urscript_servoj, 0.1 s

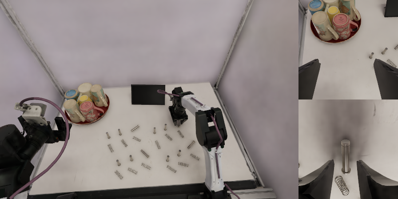R joints 10 126 98 -51 0 0, 427 -229 21, 20 4 -98, 16 -99 0, 39. L joints 7 42 66 -38 11 5, 248 310 344, 96 -7 -29, -9 -100 -4, 87. Camera -105 -46 859, 66 -1 -75, -5 -100 -3
servoj([0.1731, 2.1929, 1.7123, -0.8882, 0.0072, 0.0069]) # right
rq_move(141) # right
servoj([0.1296, 0.7384, 1.1589, -0.6677, 0.1914, 0.0951]) # left
rq_move(0) # left

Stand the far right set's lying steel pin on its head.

servoj([0.1743, 2.1928, 1.6774, -0.8321, 0.0106, 0.0061]) # right
rq_move(164) # right
